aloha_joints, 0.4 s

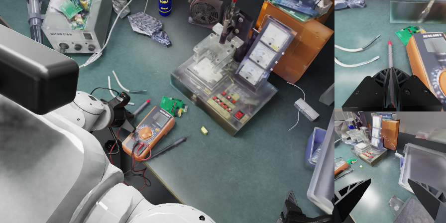R joints 4 49 -30 -123 52 13 29, 262 -412 221, 74 27 -62, 34 -94 -1, 89. L joints 36 -41 26 -116 -91 -7 58, 317 122 18, 55 -11 -82, -21 -98 -1, 10. Camera -3 -201 860, 41 24 -88, 50 -86 0
[0.623, -0.717, 0.456, -2.027, -1.591, -0.113, 1.006, 0.11, 0.068, 0.860, -0.523, -2.154, 0.901, 0.225, 0.512, 0.99]

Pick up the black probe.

[0.449, -0.619, 0.385, -2.143, -1.716, 0.216, 0.912, 0.00, 0.196, 0.603, -0.617, -2.302, 1.201, 0.695, 0.069, 0.94]
